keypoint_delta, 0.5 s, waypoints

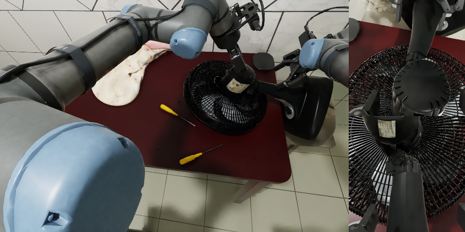R 348 559 515, -64 76 11, 17 0 99, 87. L 196 461 511, 52 85 8, 8 4 -100, 88. Camera 742, -7 84 54, 100 8 0

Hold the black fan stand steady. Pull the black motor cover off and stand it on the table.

R465531498501499514498500488 L515555499498500498500500498
